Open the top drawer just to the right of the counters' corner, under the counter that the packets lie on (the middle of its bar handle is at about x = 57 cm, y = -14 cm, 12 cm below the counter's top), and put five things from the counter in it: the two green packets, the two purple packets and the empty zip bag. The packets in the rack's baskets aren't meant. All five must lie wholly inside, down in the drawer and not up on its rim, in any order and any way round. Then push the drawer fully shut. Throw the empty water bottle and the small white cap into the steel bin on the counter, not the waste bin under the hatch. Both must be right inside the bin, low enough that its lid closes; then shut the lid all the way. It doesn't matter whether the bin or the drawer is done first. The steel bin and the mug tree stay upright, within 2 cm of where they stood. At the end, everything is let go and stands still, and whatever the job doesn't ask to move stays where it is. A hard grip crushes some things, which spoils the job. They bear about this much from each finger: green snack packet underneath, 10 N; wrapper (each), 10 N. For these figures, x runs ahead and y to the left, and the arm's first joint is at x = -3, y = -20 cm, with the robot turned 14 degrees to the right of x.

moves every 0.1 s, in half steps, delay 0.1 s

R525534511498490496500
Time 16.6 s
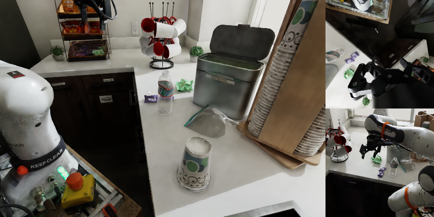C533 R435520422478596519416471546089e392467307

R551566522496480492500
R575596532495472488500
R586612538495470488500
R590616540495468488500
R590614540495466486500
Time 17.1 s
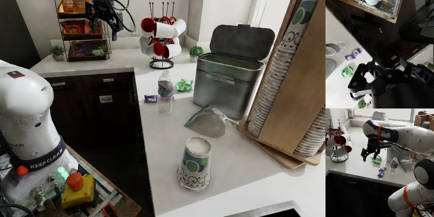C533 R446535426481597514409477535089e397464314

R590612540495464486500
R588608542495464484500
R588608542495464486500
R590608542495466486500
R592606542495466486500
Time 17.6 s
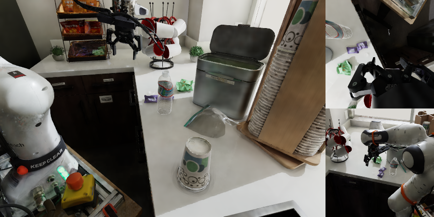C533 R461557433487599507402486516089e406460331

R594604545495466484500
R596604547495464484500
R596604549495464484500
R588592546495468486500
R580578542495472488500
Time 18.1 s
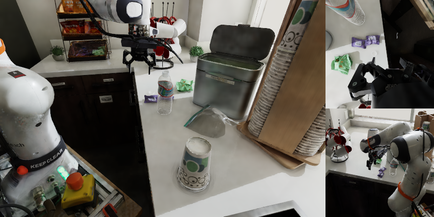C533 R475577439495600502400495496089e416460348

R564556535496478490500
R555540529498482492500
R541522522498488492500
R535512516500490494500
R527502511500494494500
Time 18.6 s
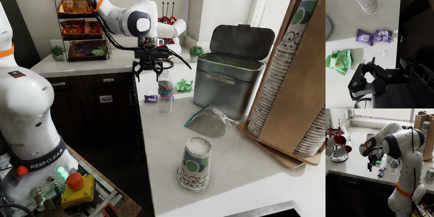C533 R482587443498600499401498487089e422463359

R522496509500494496500
R518494507502496496500
R518494505
R516494505
R516494505
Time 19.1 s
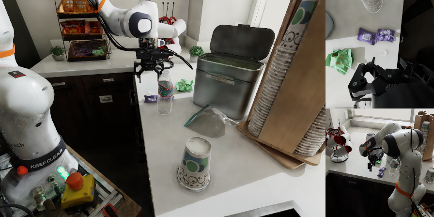C533 R483587443498600500401498486089e422463360

R512496505
R508498502
R504500502
hold
hold
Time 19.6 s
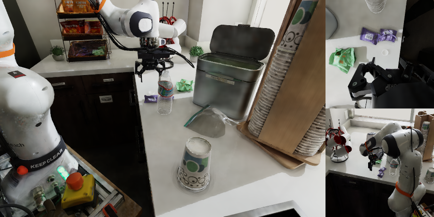C533 R485587444500600500401500484089e423463360

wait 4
R500506498500500500463
R500512498500500500463
R500516498500500500467
R498520496500500500477
R496522494500500500488
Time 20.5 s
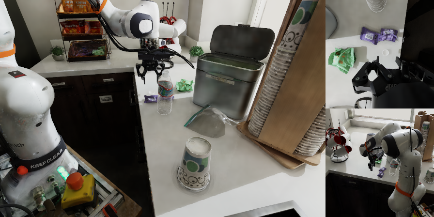C533 R486588444500600500401500485053e423464361

R496522494
R494522492
R494522492
R492524490
R492524490
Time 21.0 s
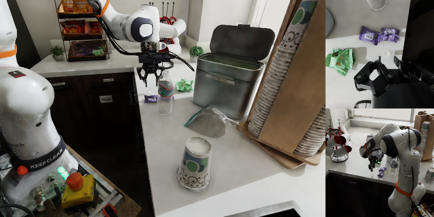C533 R486592444500600500401500484051e424464363

R492522490
R492520490
R492520492
R492520492
R492522492
